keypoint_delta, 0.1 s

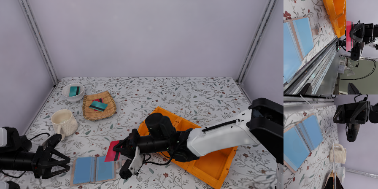R -96 542 348, -93 35 9, -34 -93 12, 0. L -263 560 303, 96 27 6, 27 -96 -1, 49. Camera 668, -1 65 76, 100 2 0

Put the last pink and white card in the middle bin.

R533484512515523514515534515 L507500500501523518472542502
